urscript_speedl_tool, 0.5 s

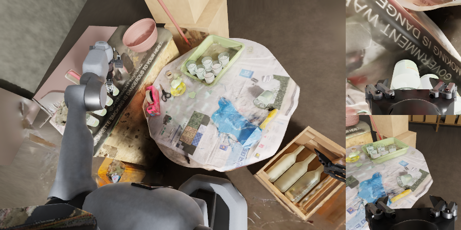R 265 561 103, -15 58 80, 98 0 18, 90. L -689 638 582, -52 84 -11, 20 -1 -98, 89. Camera 868, -33 84 42, 93 37 0

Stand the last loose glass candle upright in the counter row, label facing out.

speedl(in_tool([0.000, 0.000, 0.000, 0.00, 0.00, 0.00]), a=5) # right
rq_move(0) # right
speedl(in_tool([0.001, -0.001, -0.114, 0.00, 0.00, 0.00]), a=5) # left
rq_move(0) # left
